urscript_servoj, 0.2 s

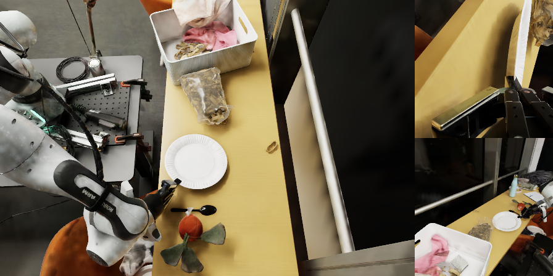R joints -64 54 15 -98 52 114 -56, 510 -294 41, 50 74 -45, 24 38 89, 2. Camera 618 -590 956, 0 46 -89, 100 0 0
servoj([-1.1152, 0.9461, 0.2698, -1.7113, 0.9029, 1.9812, -0.9850])
rq_move(250)

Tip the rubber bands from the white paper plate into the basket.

servoj([-1.0857, 0.9105, 0.2446, -1.7615, 0.9003, 2.0640, -0.9759])
rq_move(254)
